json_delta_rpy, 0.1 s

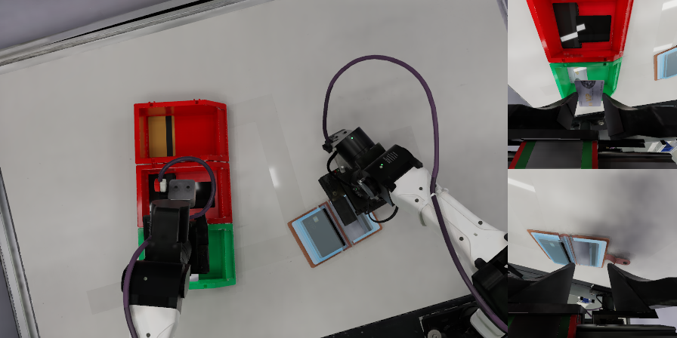R 279 -148 39, -6 15 -99, 23 -96 -16, 68. L 288 201 134, 25 -7 -96, -25 -97 1, 53. Camera 294 66 1162, 10 -3 -99, -27 -96 0

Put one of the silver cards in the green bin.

{"left": {"position": {"x": 2.3, "y": -3.3, "z": -2.6}, "rotation": {"roll": -0.5, "pitch": -2.7, "yaw": 0.5}, "grip": 0.57}}
